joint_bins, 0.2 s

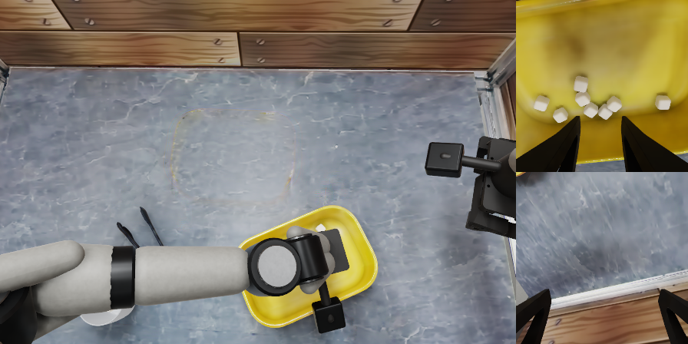R joints -74 66 -78 -97 11 35 -63, 423 -333 207, -1 0 -100, 96 -27 -1, 89. L joints -58 16 -87 -101 -39 10 -74, 339 -82 87, 9 5 -100, -28 96 2, 34. Camera 254 -24 777, 33 4 -94, 4 -100 -3

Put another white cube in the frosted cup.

128 128 128 128 128 128 128 253 134 121 127 139 123 125 132 100
